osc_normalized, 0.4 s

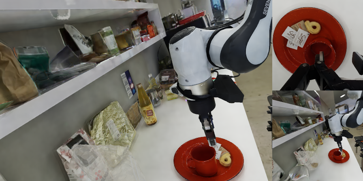R 425 226 175, -1 -10 -99, -19 98 -10, 53. Camera 342 720 552, 48 -83 -30, -86 -39 -32

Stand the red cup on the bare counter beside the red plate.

[0.074, 0.042, -0.092, 0.008, -0.024, 0.001, -0.24]
